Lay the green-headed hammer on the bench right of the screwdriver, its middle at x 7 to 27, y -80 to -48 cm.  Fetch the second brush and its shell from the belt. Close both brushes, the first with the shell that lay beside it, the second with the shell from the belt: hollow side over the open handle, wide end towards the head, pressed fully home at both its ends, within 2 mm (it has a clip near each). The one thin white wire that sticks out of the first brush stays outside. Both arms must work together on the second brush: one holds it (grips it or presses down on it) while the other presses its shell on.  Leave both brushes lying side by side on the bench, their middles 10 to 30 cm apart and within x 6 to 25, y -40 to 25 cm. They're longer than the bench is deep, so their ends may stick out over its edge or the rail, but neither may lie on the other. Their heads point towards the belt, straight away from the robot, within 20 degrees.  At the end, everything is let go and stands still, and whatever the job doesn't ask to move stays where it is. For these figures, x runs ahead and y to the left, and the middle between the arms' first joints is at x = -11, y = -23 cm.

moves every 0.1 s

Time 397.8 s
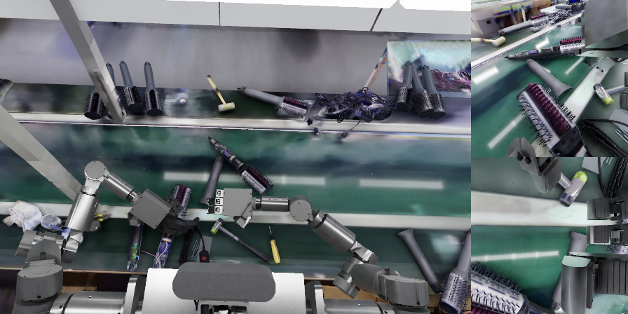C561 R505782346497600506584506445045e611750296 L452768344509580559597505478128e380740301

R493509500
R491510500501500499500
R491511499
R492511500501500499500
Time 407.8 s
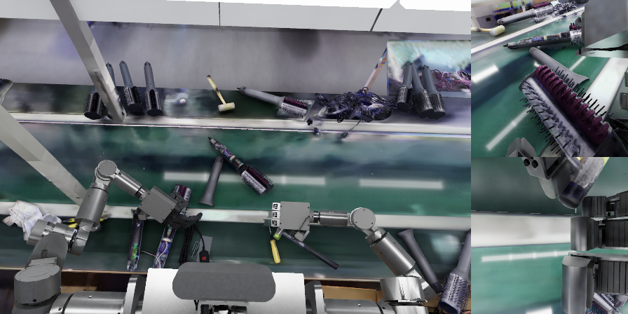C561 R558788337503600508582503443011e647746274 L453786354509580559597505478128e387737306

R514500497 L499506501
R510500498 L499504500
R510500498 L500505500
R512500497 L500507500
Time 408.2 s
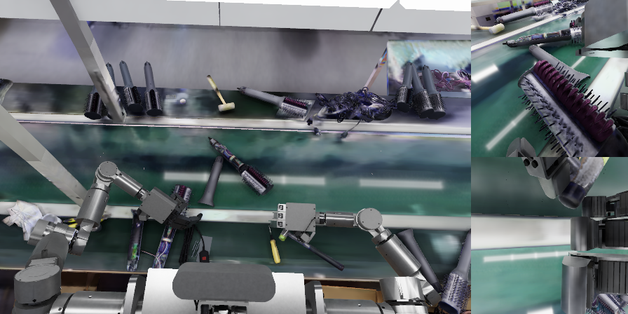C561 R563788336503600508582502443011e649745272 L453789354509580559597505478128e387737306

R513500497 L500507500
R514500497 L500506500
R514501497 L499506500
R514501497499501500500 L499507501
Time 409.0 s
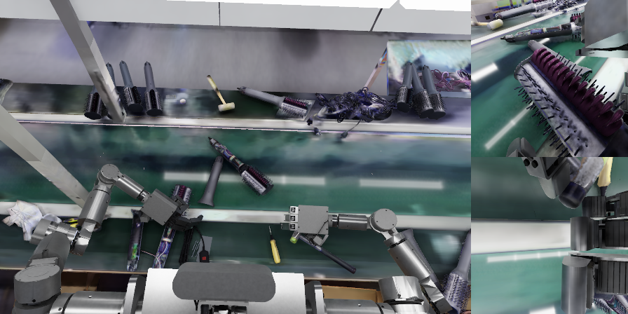C561 R573788334502600508582503443011e653743267 L453793354509580559597505478128e389738307

R513506497
R513505497
R512504497
R511504498
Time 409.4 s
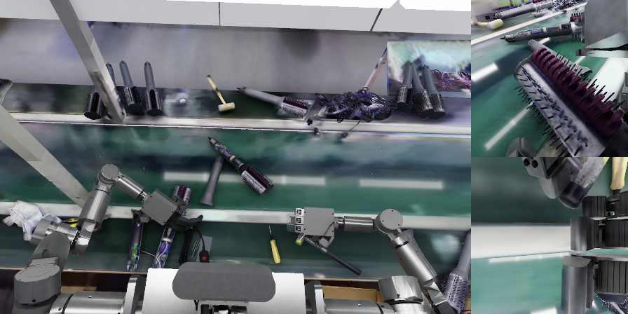C561 R579790332503600508582503443011e654742265 L453793354509580559597505478128e389738307

R506507499
R503509499
R502509499
R501508499
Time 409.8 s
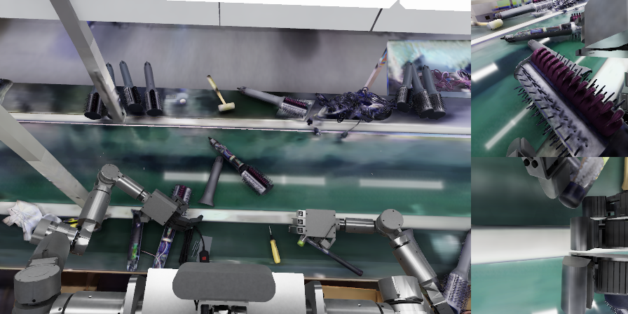C561 R581794332503600508582502443011e654743264 L453793354509580559597505478128e389738307

R502508499
R501507500
R501505500
R500505500
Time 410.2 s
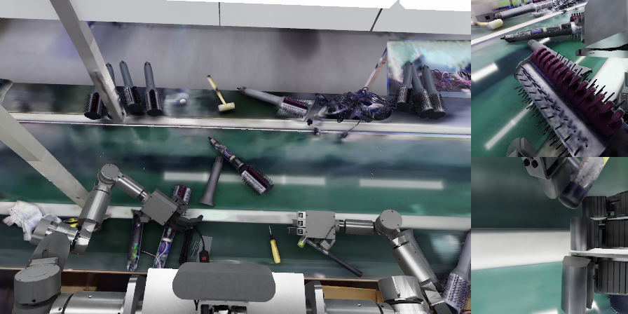C561 R581797332503600508582502443011e653744264 L453793354509580559597505478128e389738307

R500505499
R500504499
R500504500
R500504500
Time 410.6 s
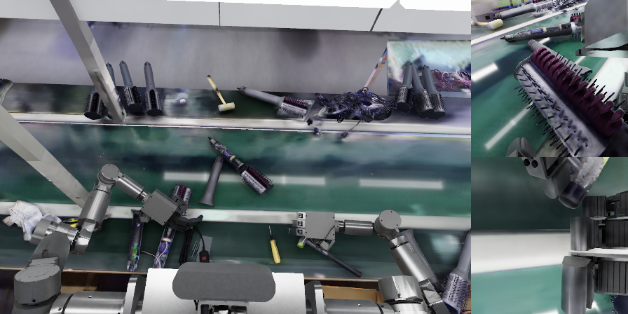C561 R581799332503600508582502442011e652744264 L453793354509580559597505478128e389738307

R500504500
R499503500
R500502500
R500502499
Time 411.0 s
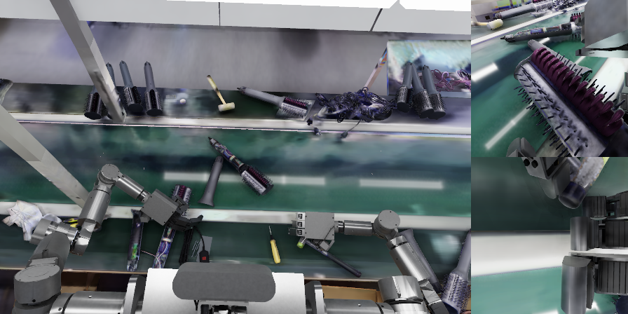C561 R581800332503600508582502443011e651745264 L453793354509580559597505478128e389738307

R500503499
R500503500
R500502500
R499502500
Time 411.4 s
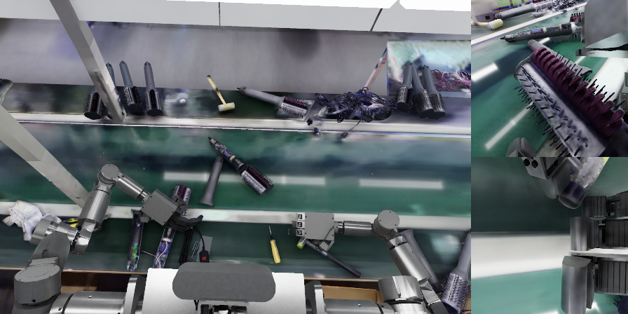C561 R581801332503600508582502442011e651745264 L453793354509580559597505478128e389738307

R500502500
R500502500
R500503500
R500503500
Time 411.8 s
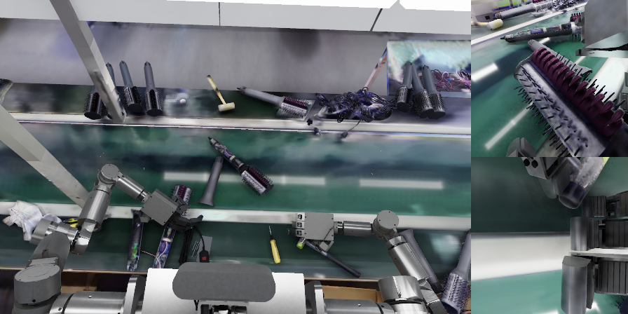C561 R581802332503600508582502442011e651745265 L453793354509580559597505478128e389738307

hold
hold
hold
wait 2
R499500499500501500540 L500500500500500500460
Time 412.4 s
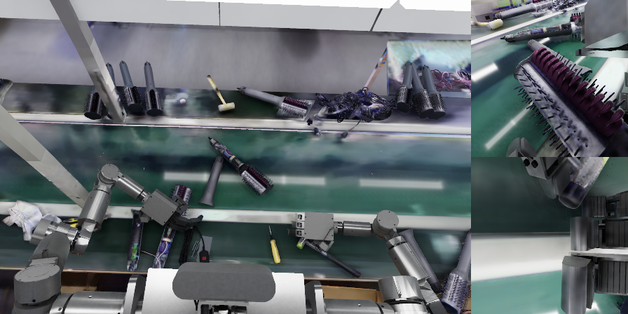C561 R581803332503600508582502442019e650745265 L453793354509580559597505478107e389738307

R500500500500501500540 L499500500500500500460
R500501500499500499522 L500500500500500500471
R500500500500500500507 L500500500500500500465
L500500500500500500484
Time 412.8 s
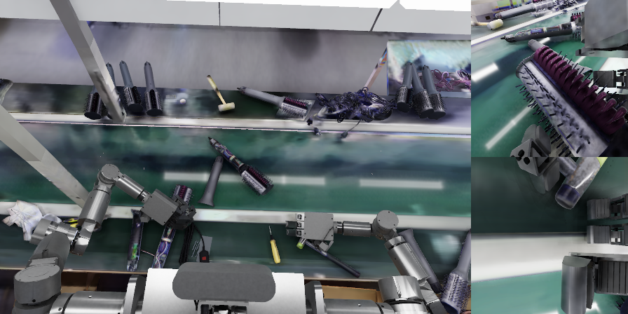C561 R581802332503600508582502442047e651745265 L453793354509580559597506478079e389738307

L500500500500500500484
L500500500500500500483
hold
R500494500 L501499498
R500488500 L502497496501499499490
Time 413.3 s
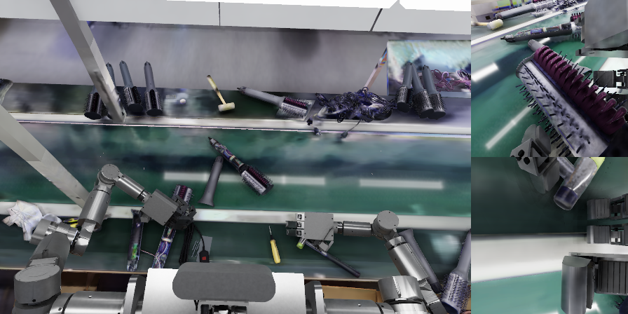C561 R581801332503600507582502442047e651745264 L453793354509580560598505479079e388738306

R500486500 L503497496
R500487500 L503498496
R500486500 L503497496
R500486500 L503497496501500500490
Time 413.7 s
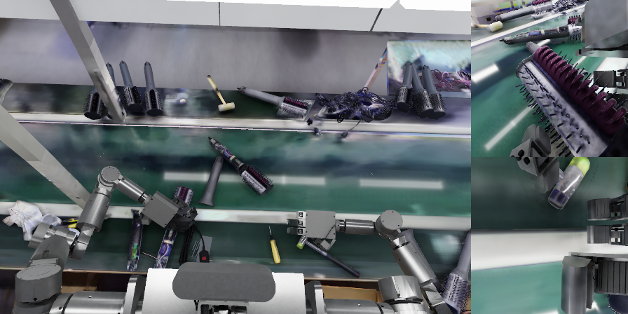C561 R581795332503600507582502442047e653743264 L455792352509579560598505479079e387740304

R500486500 L503497496502499499490
R500489500 L502498497
R500490500 L503500496
R501488500 L505500494
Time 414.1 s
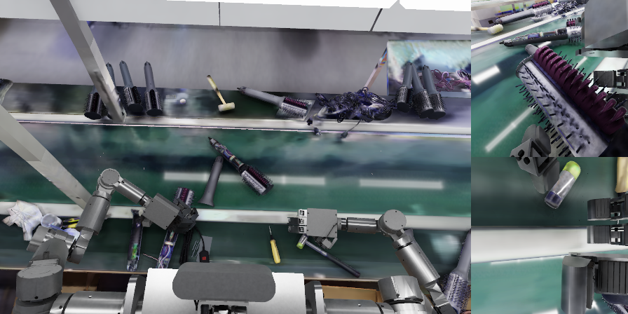C561 R581790331503600507582502442047e655742264 L456791350509578561598505480079e386742301

R501486501 L505500493500499500490
R500486501 L505500493500498499490
R500486500 L505501493
R500486500 L505501493
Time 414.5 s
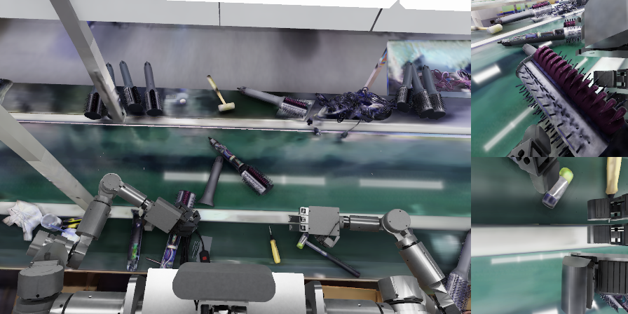C561 R581784331503600507582502442047e657739264 L458791347508578561598504482079e385744298

R500487500 L505500494499499500490
R500489500 L504500495
R500494500 L505500493500499499490
R501499500 L506500492500498499490
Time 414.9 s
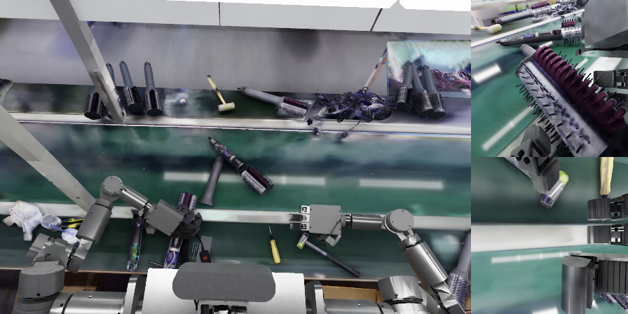C561 R581780331503600507582502442047e659738264 L460791344508579561599503483079e385746295

L505501492
L505501494500499499490
L504501494
L504500494500499500490
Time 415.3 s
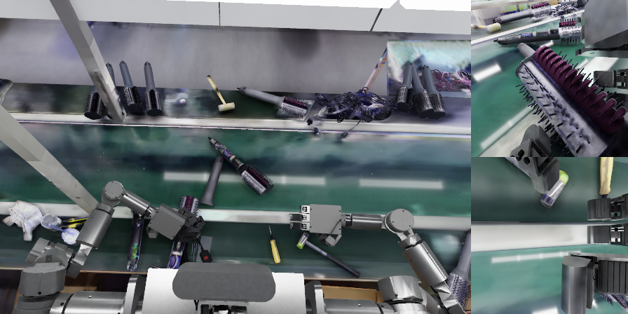C561 R581780331503600507581502442047e659738264 L462792342508579561599502485079e384747292

L504500495
L503500496500499499490
L502500497
L502501497
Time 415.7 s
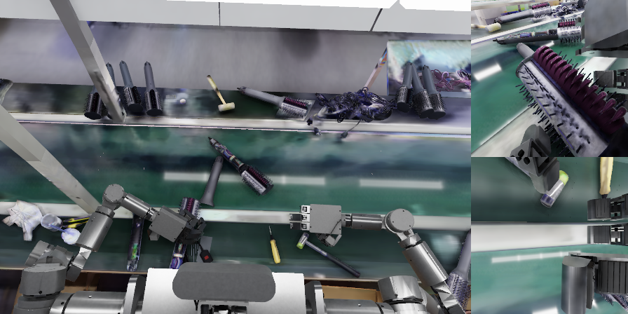C561 R581780331503600507581502442047e659738264 L463792340507579561599502486079e384748290

L502502497
L502502497499499500490
L502502498
L502502498
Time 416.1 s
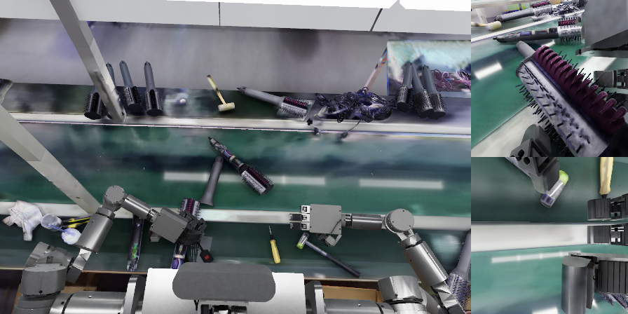C561 R581780331503600507581502442047e659738264 L464793339506579561599502487079e384749289

L501501498
L501501498
L502501499
L502502499499499500490
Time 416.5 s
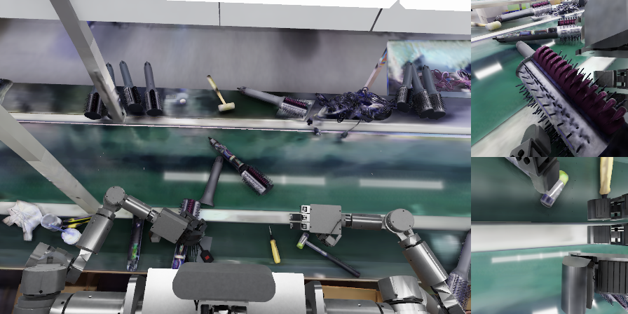C561 R581780331503600507581502442047e659738264 L464793339506579561599502487079e384749289

L501502498
L501501498
L501501499
L501501499
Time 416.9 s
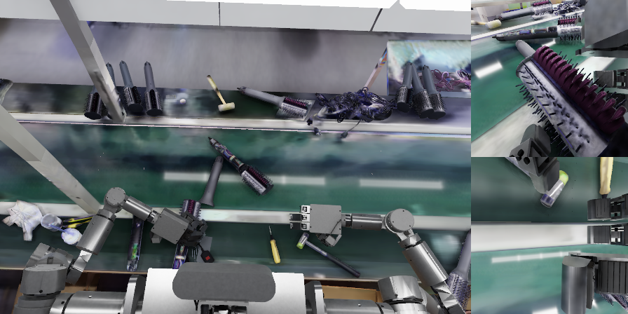C561 R581780331503600507581502442047e659738264 L464793338506579560599502488079e384750288

L501502498499500500490
L501502498
L502501499
hold
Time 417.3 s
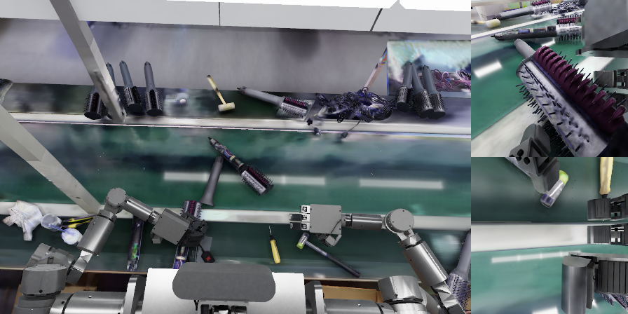C561 R581780331503600507581502442047e659738264 L465794338506580560599501488079e385750288

hold
hold
hold
L500500499500499499540
L500500500500499499540
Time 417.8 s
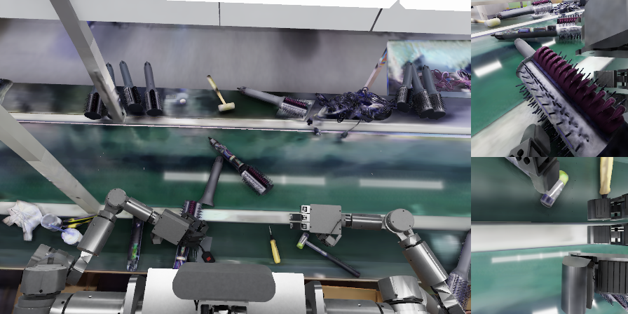C561 R581780331503600507581502442047e659738264 L465794337506580560599501489091e385750288

L500500500500500500532
L500500500500500500505
hold
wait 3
L499494499
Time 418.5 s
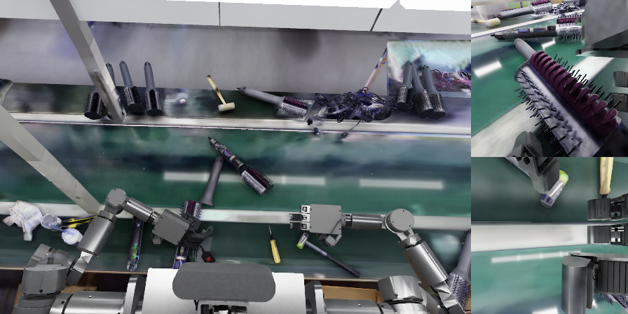C561 R581780331503600507581502442047e659738264 L465793337506580560599501488107e384750288

L500488498
L500487497
L499487497
L499486498
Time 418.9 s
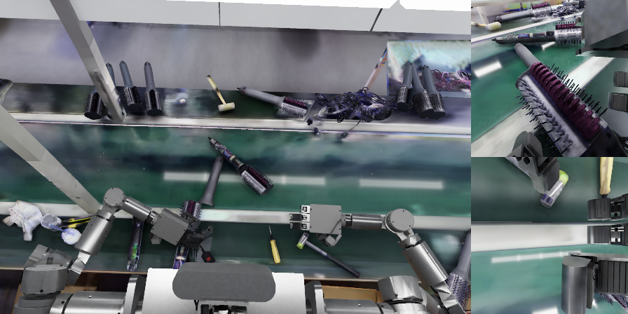C561 R581780331503600507581502442047e659738264 L465788336506580559599501488107e383750287

L500486498
L500487497
L500489497
L497492495
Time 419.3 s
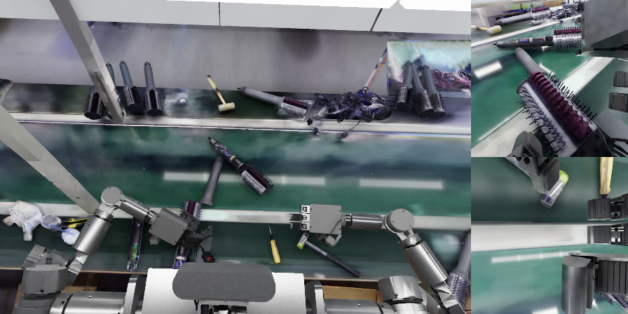C561 R581780331503600507581502442047e659738264 L465783335506580559599501488107e381749287

L493493492
L492494490499499500500
L493495490
L492495490
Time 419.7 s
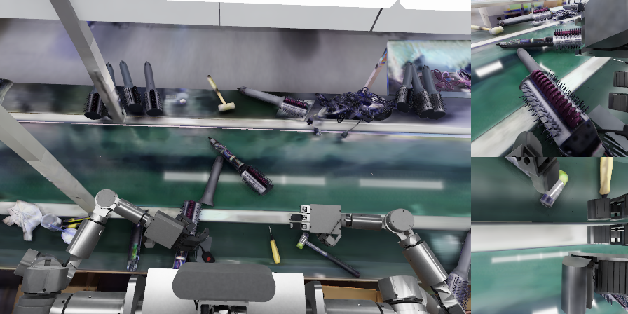C561 R581780331503600507581502442047e659738264 L462780331506581559599501489107e377749284

L492494490499499500500
L493494490
L496497494
L494500494
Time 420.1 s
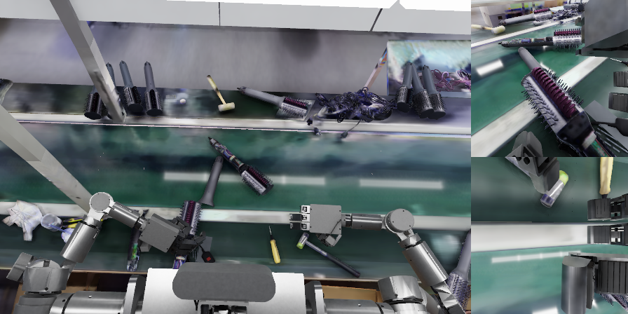C561 R581780331503600507581502442047e659738264 L459778327506581558599500490107e374748281

L491501491499499499500
L490501490
L490501490
L491501490499499500500
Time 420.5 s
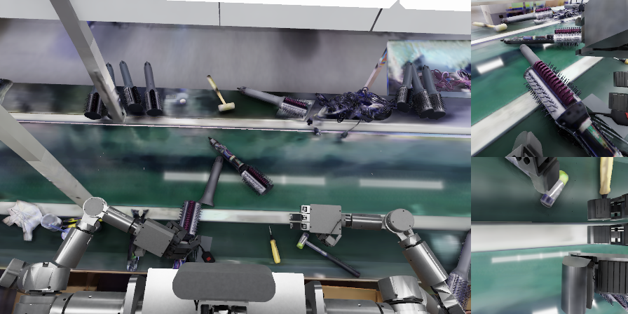C561 R581780331503600507581502442047e659738264 L455778323506582558600499491107e369748277

L490501489
L490501489499499500500
L492502491
L490502494499499499500
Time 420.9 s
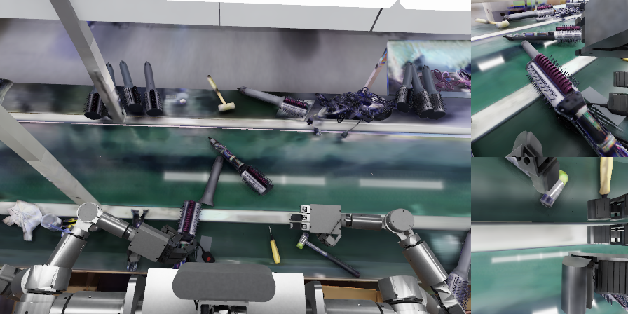C561 R581780331503600507581502442047e659738264 L451779319505582557600499492107e365747273

L487502495
L487503494499499500500
L487503494e495499490
L487502495499499500500e495499491
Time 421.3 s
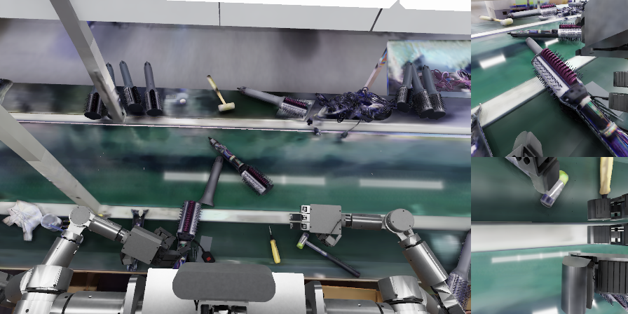C561 R581780331503600507581502442047e659738264 L446780317505583556600498494107e362746269

L487502495
L487503494499499500500
L490502495
L489503498499499500500
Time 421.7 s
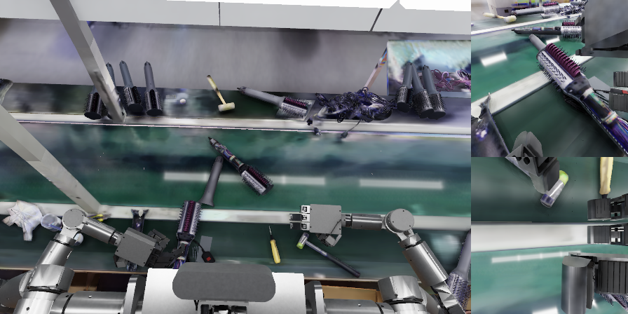C561 R581780331503600507581502442047e659738264 L441780316504583555600498495107e359744265

L487503500499499499500
L486504500
L487503500498499500500
L486503500
